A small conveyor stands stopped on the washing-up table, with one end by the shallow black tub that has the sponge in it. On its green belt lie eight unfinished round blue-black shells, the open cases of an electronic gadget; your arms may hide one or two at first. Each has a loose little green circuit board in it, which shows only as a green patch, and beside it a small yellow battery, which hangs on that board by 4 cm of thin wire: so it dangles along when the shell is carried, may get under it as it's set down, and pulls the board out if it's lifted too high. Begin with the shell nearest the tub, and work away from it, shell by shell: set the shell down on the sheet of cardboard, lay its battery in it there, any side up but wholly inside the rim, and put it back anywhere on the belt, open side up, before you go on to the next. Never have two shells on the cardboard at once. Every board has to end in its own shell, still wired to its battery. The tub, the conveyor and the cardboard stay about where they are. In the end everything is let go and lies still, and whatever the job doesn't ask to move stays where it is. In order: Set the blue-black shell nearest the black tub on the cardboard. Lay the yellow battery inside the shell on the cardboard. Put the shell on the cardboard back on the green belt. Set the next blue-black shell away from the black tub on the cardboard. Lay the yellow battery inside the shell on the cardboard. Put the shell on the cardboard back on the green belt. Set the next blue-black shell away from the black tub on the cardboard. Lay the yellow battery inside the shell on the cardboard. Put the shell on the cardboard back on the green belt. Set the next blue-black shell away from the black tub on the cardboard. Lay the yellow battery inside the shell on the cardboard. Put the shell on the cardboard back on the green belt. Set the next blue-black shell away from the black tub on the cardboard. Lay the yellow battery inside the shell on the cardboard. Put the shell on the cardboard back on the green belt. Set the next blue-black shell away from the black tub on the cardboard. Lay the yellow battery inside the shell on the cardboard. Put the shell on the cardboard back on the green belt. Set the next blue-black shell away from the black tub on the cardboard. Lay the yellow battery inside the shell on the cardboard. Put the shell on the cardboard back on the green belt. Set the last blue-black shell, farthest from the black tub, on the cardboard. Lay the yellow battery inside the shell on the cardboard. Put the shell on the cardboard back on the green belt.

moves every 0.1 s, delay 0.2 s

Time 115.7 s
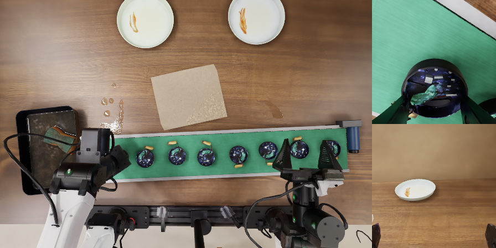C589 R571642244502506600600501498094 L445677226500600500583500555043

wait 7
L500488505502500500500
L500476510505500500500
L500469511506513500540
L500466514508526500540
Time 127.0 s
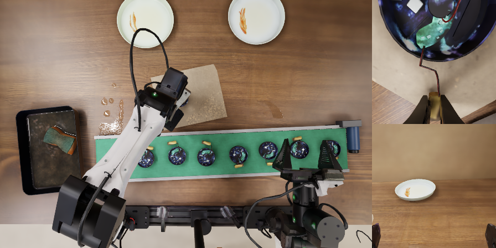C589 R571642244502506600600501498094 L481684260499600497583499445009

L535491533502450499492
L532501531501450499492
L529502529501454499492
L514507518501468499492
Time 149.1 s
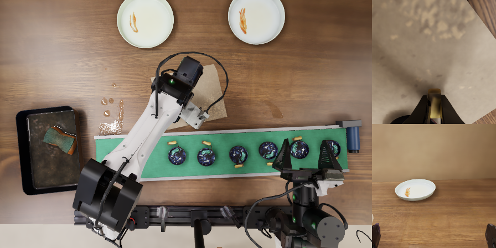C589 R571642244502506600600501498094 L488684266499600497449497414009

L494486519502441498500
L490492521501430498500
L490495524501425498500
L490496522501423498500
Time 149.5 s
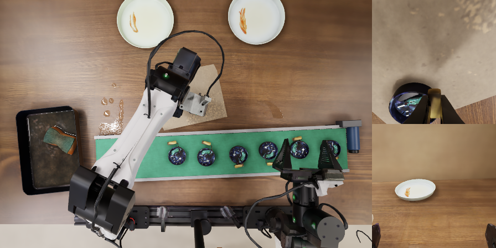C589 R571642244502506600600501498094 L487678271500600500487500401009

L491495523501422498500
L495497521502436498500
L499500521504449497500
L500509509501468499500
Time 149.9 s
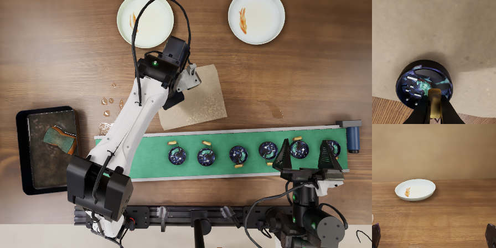C589 R571642244502506600600501498094 L483679277500600500557500418009

L499515500499482500500
L499512497498491501500
L499509496498495501500
L499504499499497501500
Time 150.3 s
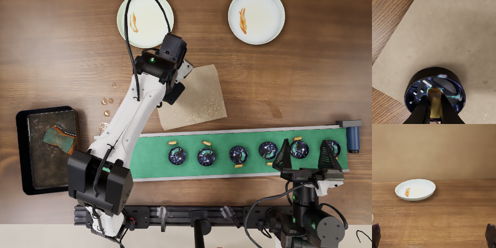C589 R571642244502506600600501498094 L482682279501600500580500441009

hold
hold
hold
L500501500500500500512
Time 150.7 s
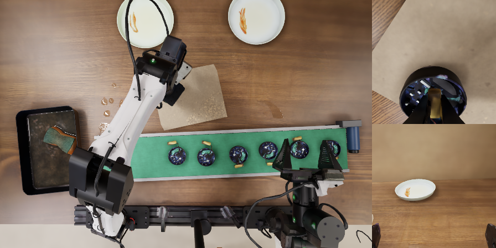C589 R571642244502506600600501498094 L482683278500600499582499443009

L500501500500500500512
L500500500500500500508
hold
hold
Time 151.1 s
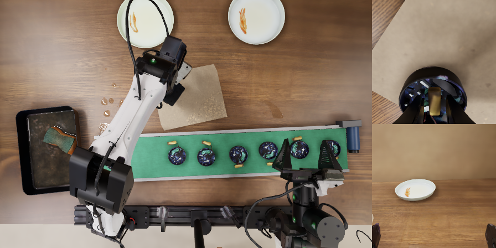C589 R571642244502506600600501498094 L482683278500600499582499443019

hold
L502483505503500499500
L503466510506500498500
L504458511507500498506
L505452514510500497506
L504458512509500497540
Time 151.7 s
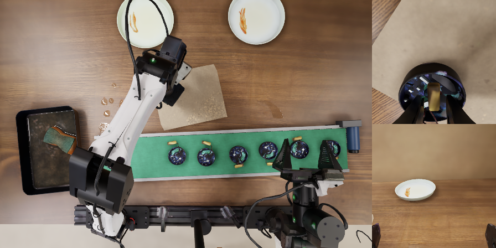C589 R571642244502506600600501498094 L482681278500600498582499443022

L503463510509501497540
L501477506507501498538
L500489502505501499520
L499502499502501500509
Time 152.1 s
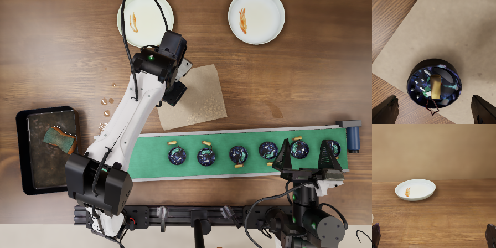C589 R571642244502506600600501498094 L482678279500600499582499443068

L498510498500501500500
L499513499
L498518499499501501500
L498515497
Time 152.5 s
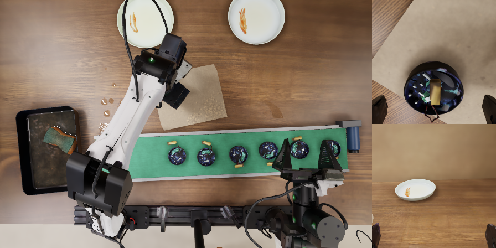C589 R571642244502506600600501498094 L482681279501600501582500443082

L498511498498500501500
L498505499
hold
hold
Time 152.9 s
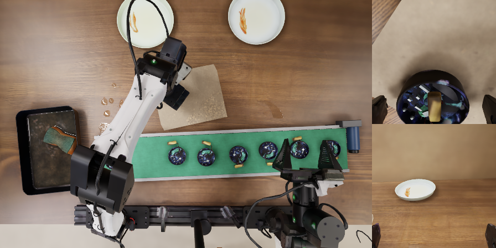C589 R571642244502506600600501498094 L482685278500600498582499443082

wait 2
L499500500500500500465
L499500500500500500465
L500500500500500500483
L500500500500500500492
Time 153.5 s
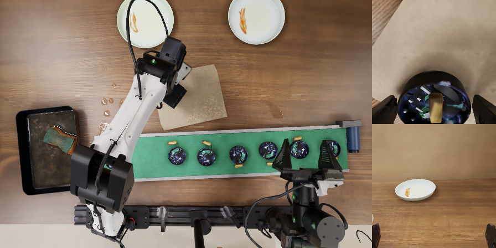C589 R571642244502506600600501498094 L481685278500600498583499444060

L500499500500500500492
L500499500500500500492
L501481499503500499490
L501463497505500499490
L499452485504498499490
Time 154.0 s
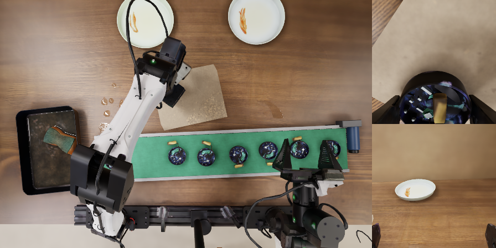C589 R571642244502506600600501498094 L481685278500600498583499444056

L499443477505497499490
L499449468507492498490
L499460462507488498490
L493476445504485498490
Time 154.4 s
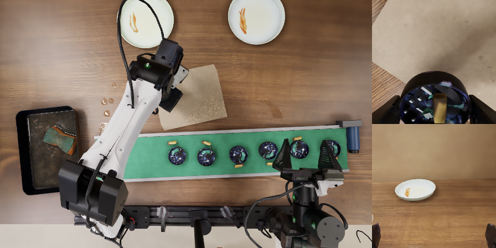C589 R571642244502506600600501498094 L479676273500600498584499446056

L490486436504484498490
L483491425503482499490
L482493422503481499490
L484496432503482499490
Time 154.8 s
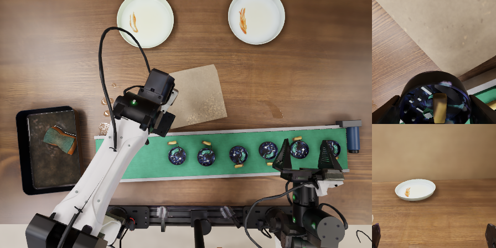C589 R571642244502506600600501498094 L474672253500600499591499458056

L488500444504483499490
L494510466504488499490
L498519479503492499490
L497520492501494500490
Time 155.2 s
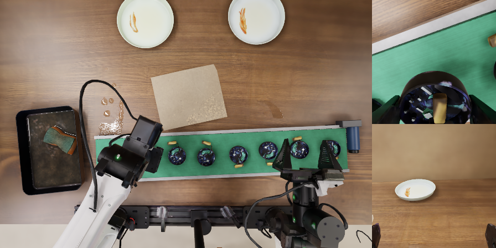C589 R571642244502506600600501498094 L467674228500600499597500476056

L495516495499495501490
L498507499500497500490
L499503499
hold
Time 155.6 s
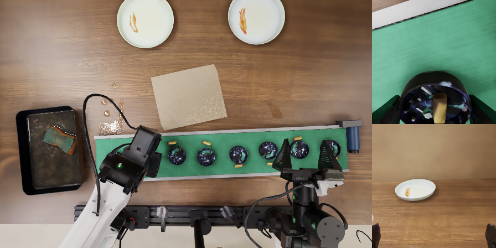C589 R571642244502506600600501498094 L466680226500600499598500480056

hold
L499500500500499500528
L499500500500499500528
L499500500500499500517
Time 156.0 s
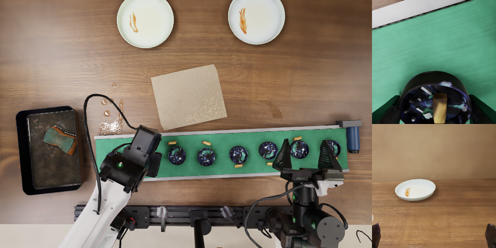C589 R571642244502506600600501498094 L466680226500600499598500481060

hold
hold
hold
L503484505503500499500
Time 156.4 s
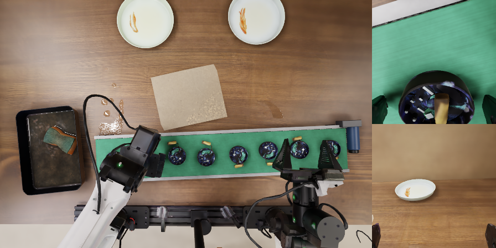C589 R571642244502506600600501498094 L466681226500600499598500482082

L505469510506500498500
L515455511507500497500
L526447514508501496500
L545461511505497498500
L561476510503494499500
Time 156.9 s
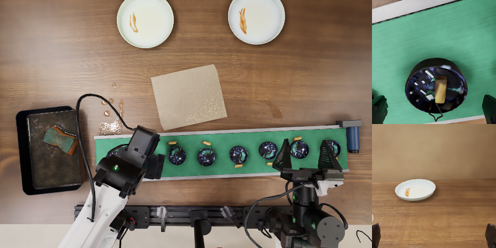C589 R571642244502506600600501498094 L467674226500600499598500483082

L567489510502489498500
L564494510502486498500
L537504506501485500500
L515514503499486501500
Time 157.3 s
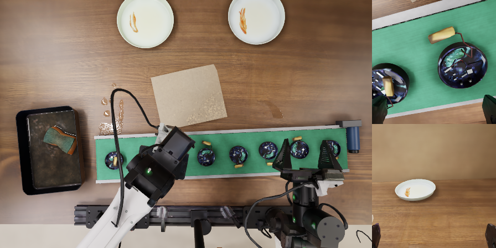C589 R571642244502506600600501498094 L484668228501600500599499485082

L502512500499490501500
L500507498499495501500
L501503497
L502501498
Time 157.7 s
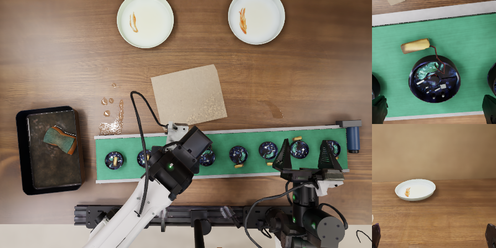C589 R571642244502506600600501498094 L490671229500600500600500497082

L501501498
L501501498
L501501498
hold
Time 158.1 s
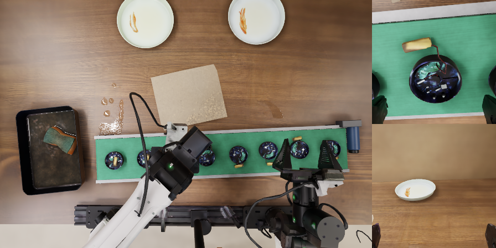C589 R571642244502506600600501498094 L490671229500600500600500499082

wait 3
L501506499
L501511499
L501520499
L501524498
L499521498
L498514498
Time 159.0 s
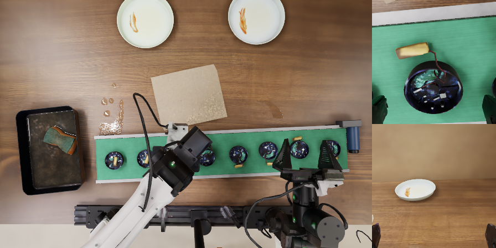C589 R571642244502506600600501498094 L491676229500600500600500499082

L499506500
L500502501
hold
hold
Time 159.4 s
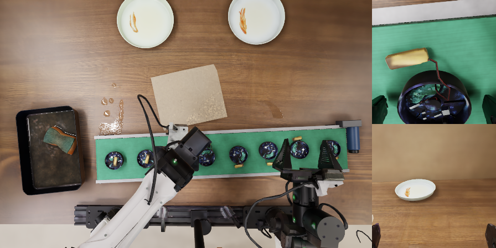C589 R571642244502506600600501498094 L491680229499600499600501499082

L500501501501500500465
L499501501500500500465
L499500500500500501483
L499500500500500500492
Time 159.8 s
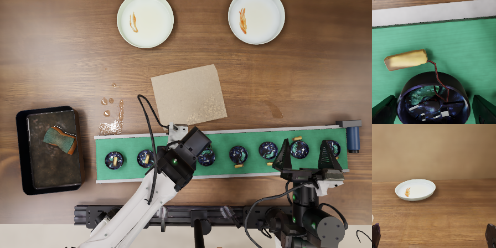C589 R571642244502506600600501498094 L491680229500600499600500499060

L499500501500500500492
L499500500500500500492
L503484504502500498490
L508469509505500496490
L508457510506501496490
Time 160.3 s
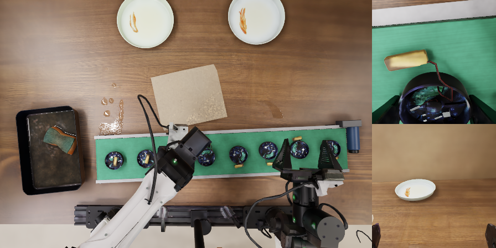C589 R571642244502506600600501498094 L491681229500600499600500499056

L511447513507501494490
L510454515506512495490
L509464516505522497490
L508473522504537498490
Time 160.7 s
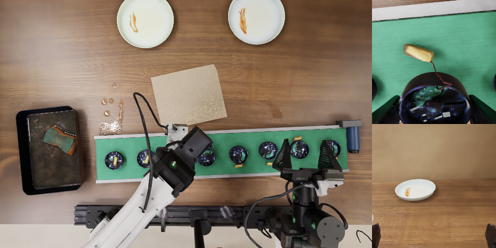C589 R571642244502506600600501498094 L491672229499600498600501498056

L507478526503548499490
L507486536503559499490
L506490542502566500490
L507493550503571499490
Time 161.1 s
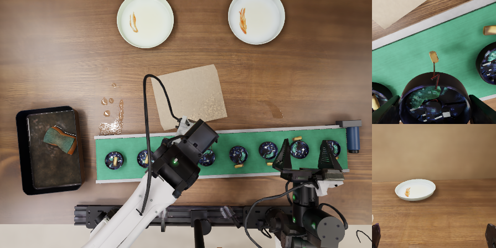C589 R571642244502506600600501498094 L494665235500600500591500459056

L508494554503574499490
L507496551503576499490
L506497547503576499490
L506501540503576499490
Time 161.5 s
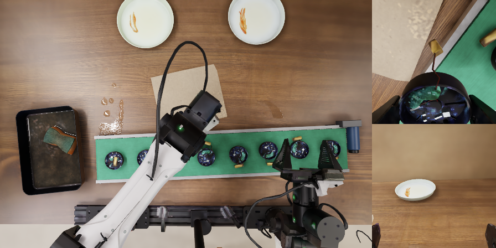C589 R571642244502506600600501498094 L496665248500600499553499415056

L506503536504576499490
L499508529503571499490
L493512525502565500490
L485516521501550500490
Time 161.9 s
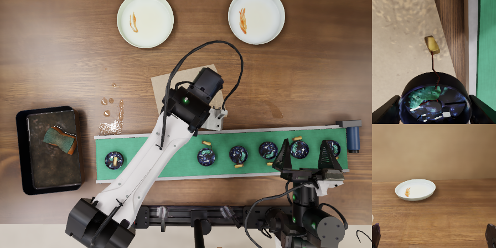C589 R571642244502506600600501498094 L497669258500600499484499401056

L480519517499537500490
L474521518499523500490
L470525519498514500490
L472526518498508500490
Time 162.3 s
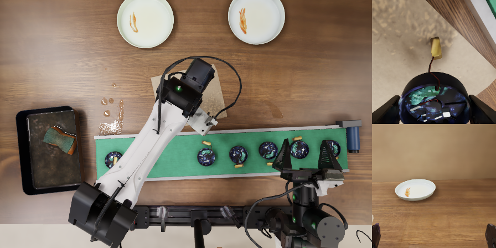C589 R571642244502506600600501498094 L492674264500600500441500419056

L476524515498506500490
L485519508499500500490
L492515504499495499490
L496508501499494499490
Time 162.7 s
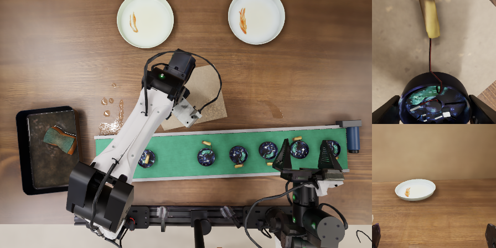C589 R571642244502506600600501498094 L484682270499600499436499423056

L497505500499495499490
L497503500499496499490
L497502501499497499490
L497502501499498499523
